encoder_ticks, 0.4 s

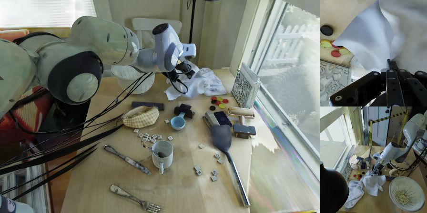R joints 14 61 6 -62 -27 153 33, 856 268 151, 54 5 -84, -8 100 1, 1. Camera 322 -356 694, 36 64 -68, 86 -51 -2
2203,2746,2121,1341,1737,3793,2420,1

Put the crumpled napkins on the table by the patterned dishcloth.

2213,2844,2133,1479,1747,3743,2391,0
